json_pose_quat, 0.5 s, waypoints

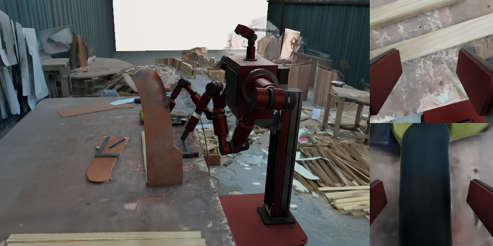R 449 -631 34, 53 4 -85, 8 -100 0, 78. L 353 110 177, 45 -11 -89, -25 -97 -1, 51. Camera 510 1716 836, -9 -93 -34, -100 10 0
{"right": {"position": [0.449, -0.631, 0.034], "rotation": [0.009, -0.960, -0.039, -0.277], "gripper": 0.078}, "left": {"position": [0.353, 0.110, 0.177], "rotation": [0.027, 0.963, -0.126, 0.236], "gripper": 0.051}}

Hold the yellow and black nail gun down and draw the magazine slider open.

{"right": {"position": [0.449, -0.629, 0.032], "rotation": [0.008, -0.960, -0.040, -0.277], "gripper": 0.000}, "left": {"position": [0.354, 0.112, 0.180], "rotation": [0.028, 0.962, -0.125, 0.241], "gripper": 0.050}}
